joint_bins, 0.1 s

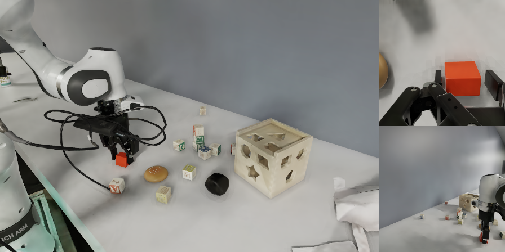R joints 13 -18 5 -169 2 151 -11, 311 101 17, 0 0 -100, -46 89 1, 58. Camera 98 -565 467, 52 72 -46, 80 -60 -3

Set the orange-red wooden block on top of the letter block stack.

128 128 129 128 127 128 129 51
